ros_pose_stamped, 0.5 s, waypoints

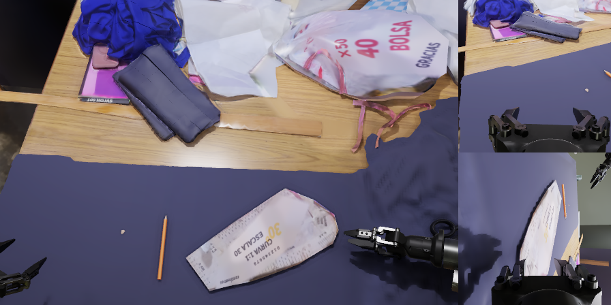R 398 -253 67, 18 88 -44, 11 42 90, 49. L 286 458 109, 74 -30 -60, -36 -93 2, 89. Camera 127 2 1003, 44 4 -90, 10 -99 0
right_pose: {position: {x: 0.3983, y: -0.2534, z: 0.0669}, orientation: {x: 0.094, y: 0.842, z: 0.529, w: 0.047}}
right_gripper: {position: 0.0486}
left_pose: {position: {x: 0.2860, y: 0.4582, z: 0.1086}, orientation: {x: 0.881, y: -0.159, z: 0.436, w: 0.093}}
left_gripper: {position: 0.0894}

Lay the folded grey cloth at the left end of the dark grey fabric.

right_pose: {position: {x: 0.4315, y: -0.3154, z: 0.1297}, orientation: {x: 0.089, y: 0.803, z: 0.585, w: 0.066}}
right_gripper: {position: 0.0500}
